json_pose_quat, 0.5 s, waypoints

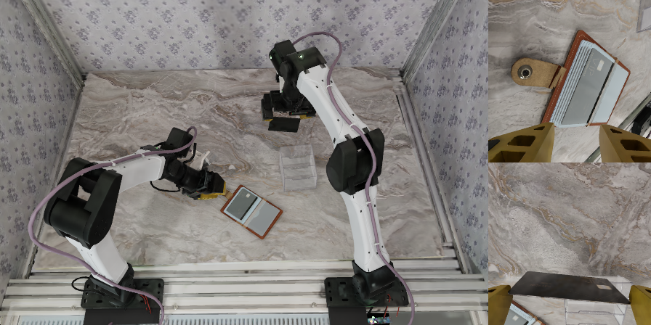R 444 -120 158, 16 5 -99, 9 -100 -4, 84. L 257 70 59, -8 -70 -71, -6 -71 70, 29. Camera -166 -7 970, 50 0 -87, 0 -100 -1
{"right": {"position": [0.444, -0.120, 0.158], "rotation": [0.023, -0.995, -0.043, -0.082], "gripper": 0.084}, "left": {"position": [0.257, 0.070, 0.059], "rotation": [0.379, 0.924, -0.044, -0.026], "gripper": 0.029}}

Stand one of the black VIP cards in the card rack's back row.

{"right": {"position": [0.413, -0.145, 0.140], "rotation": [-0.009, -0.999, -0.043, -0.001], "gripper": 0.081}, "left": {"gripper": 0.028}}
